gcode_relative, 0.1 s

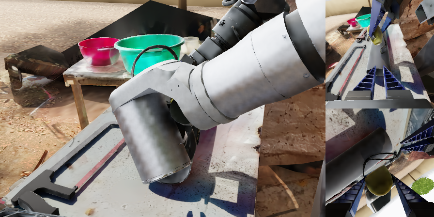R 380 127 184, 52 35 -78, 16 86 49, 79. L 356 246 146, 19 -87 -45, -98 -17 -9, 23. Camera 154 819 472, 33 -85 -41, -93 -36 0

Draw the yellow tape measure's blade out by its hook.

T1 G91 G1 X2.7 Y6.4 Z-0.8 A-0.8 B-1.9 C1.6 S38.9
T2 G91 G1 X2.9 Y-0.8 Z-0.4 A0.0 B2.4 C0.4 S22.2
